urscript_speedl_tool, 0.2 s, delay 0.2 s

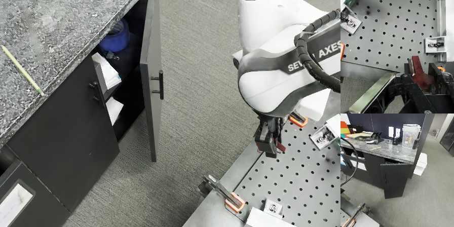R 210 769 314, 21 91 -35, -42 -24 -88, 36. Camera 817, 0 89 45, 100 0 0

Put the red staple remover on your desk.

speedl(in_tool([0.047, 0.004, 0.122, -0.02, 0.00, 0.00]), a=5)
rq_move(254)
